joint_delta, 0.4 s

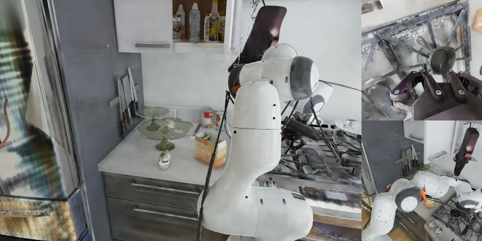R joints -19 21 -33 -105 33 114 -22, 458 -411 93, 19 25 -95, 68 66 30, 37. Camera -383 252 631, 91 -19 -38, -21 -98 0

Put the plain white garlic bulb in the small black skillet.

R553418491484373503553543
